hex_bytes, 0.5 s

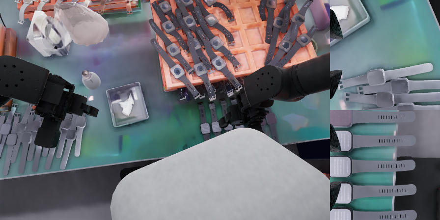R 250 843 156, 1 100 -9, -99 0 -14, 45. L -274 751 188, -1 100 7, -97 -3 26, 46. Camera 886, 0 97 25, 100 0 0

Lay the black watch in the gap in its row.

8668006E880080080086880080080080080080080D
